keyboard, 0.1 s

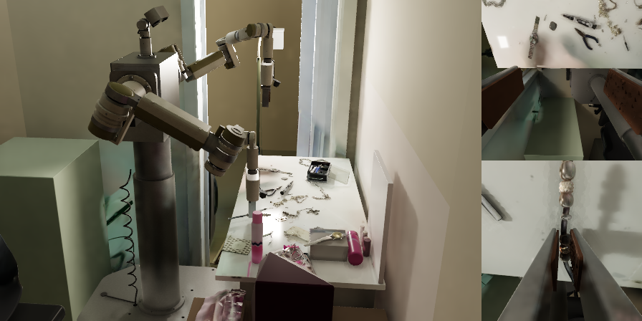R 43 860 1765, 0 100 0, 2 0 -100, 10. L 109 516 2149, -2 100 0, -12 0 -99, 84. Camera 890, 0 34 94, 100 0 0

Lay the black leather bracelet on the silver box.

R> d11 r22 s8 q1 x5
